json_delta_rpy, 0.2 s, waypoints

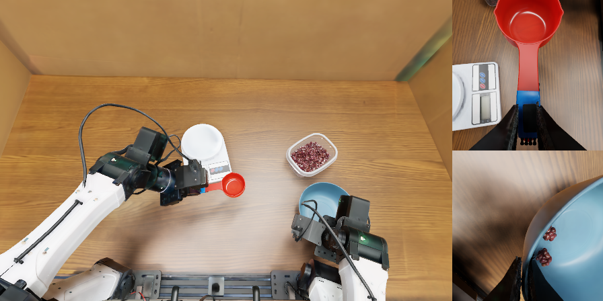R 120 -295 69, 22 -9 -97, 92 -32 24, 4. L 225 56 163, 6 -63 -78, -99 -10 1, 19. Camera 13 -18 799, 46 -1 -89, 0 -100 1

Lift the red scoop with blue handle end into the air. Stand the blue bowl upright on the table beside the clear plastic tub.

{"right": {"position": {"x": 2.0, "y": 2.0, "z": -3.5}, "rotation": {"roll": 0.6, "pitch": -0.4, "yaw": 0.0}, "grip": 0.00}, "left": {"position": {"x": -0.1, "y": -0.1, "z": 0.1}, "rotation": {"roll": -0.1, "pitch": 0.0, "yaw": -0.1}, "grip": 0.17}}
